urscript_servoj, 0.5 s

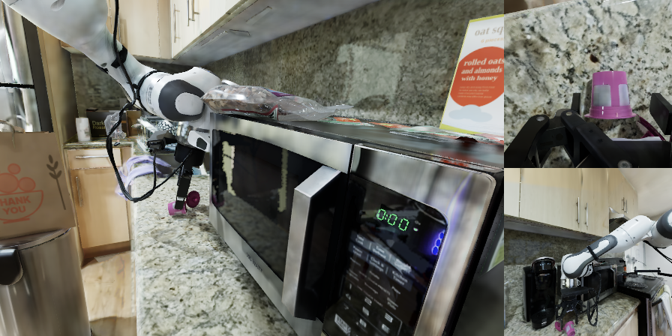R joints -6 33 15 -92 2 118 40, 645 105 41, -16 16 -97, 55 83 5, 68. Camera 319 -456 321, 71 65 -27, 69 -73 6
servoj([-0.1110, 0.5749, 0.2574, -1.6122, 0.0384, 2.0536, 0.6946])
rq_move(56)

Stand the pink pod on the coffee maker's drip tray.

servoj([-0.1115, 0.5717, 0.2578, -1.6704, 0.0355, 2.1133, 0.6838])
